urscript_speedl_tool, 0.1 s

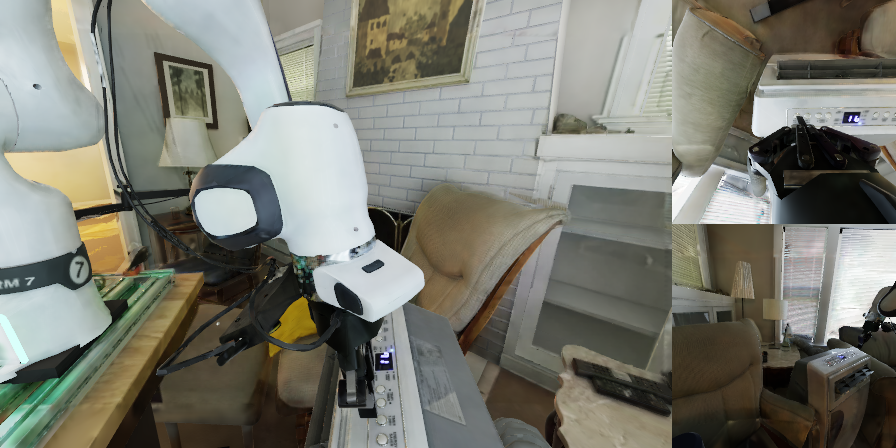R 40 304 253, 20 98 -3, 14 0 99, 0. Camera 600, 0 28 96, 100 -1 0

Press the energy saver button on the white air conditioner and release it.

speedl(in_tool([0.000, 0.000, 0.000, 0.00, 0.00, 0.00]), a=5)
rq_move(255)
